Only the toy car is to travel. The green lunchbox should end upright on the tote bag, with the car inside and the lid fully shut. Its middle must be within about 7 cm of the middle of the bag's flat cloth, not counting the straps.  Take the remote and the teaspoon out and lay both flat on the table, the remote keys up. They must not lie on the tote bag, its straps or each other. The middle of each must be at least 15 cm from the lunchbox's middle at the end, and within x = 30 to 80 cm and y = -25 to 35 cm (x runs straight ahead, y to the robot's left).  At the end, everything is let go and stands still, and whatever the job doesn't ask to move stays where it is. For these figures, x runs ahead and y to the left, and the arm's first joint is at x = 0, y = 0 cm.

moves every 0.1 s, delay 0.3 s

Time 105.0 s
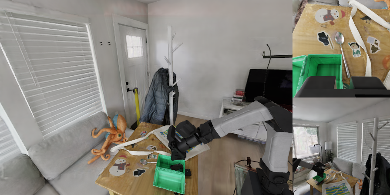C521 R528637371432569523532500595001

R536483573503524504499
R535483573503524503499
R533483573503524503499
R530483575503524503499
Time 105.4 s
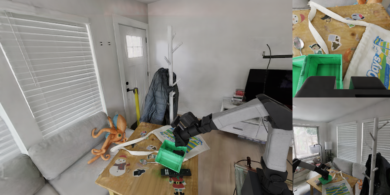C521 R539637394440569541556500583001

R528488571503521503499
R528493565503518502499
R523497555503512501499
R518498548503508502499
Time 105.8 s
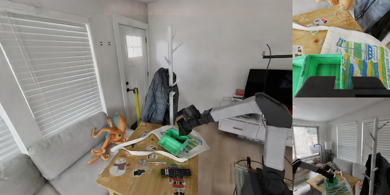C521 R550636417451568555575500566001

R511499538504504502499
R508501531503501502499
R503501521503499502499
R500501516503498502499
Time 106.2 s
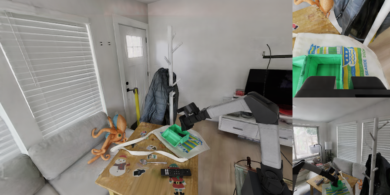C521 R559640432461568562584500554001

R500500512503498501499
R502501509
R503502507
R504502506
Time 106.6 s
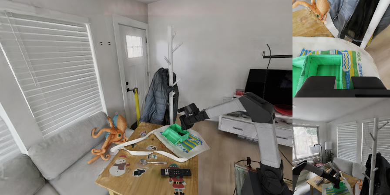C521 R560642437460567563585501553001

R504502506
R505502506
R505502506
R504502506
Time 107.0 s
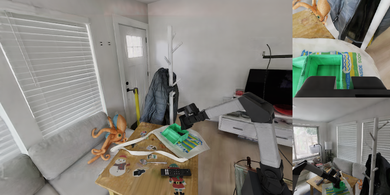C521 R559642438460566564585501553001

R504501505
R504501504
R504500503
R503500503
R502500502
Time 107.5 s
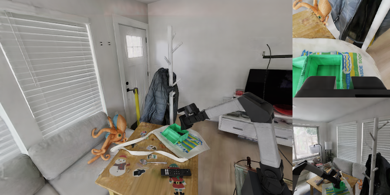C521 R559642438458566563584502554001

R501500502
R501499502
hold
hold
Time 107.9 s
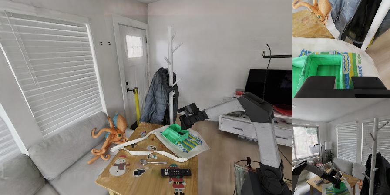C521 R560642439458566563584501555001

hold
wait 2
R501499500500501500527
R500499500500501500527
R499482500503500503520
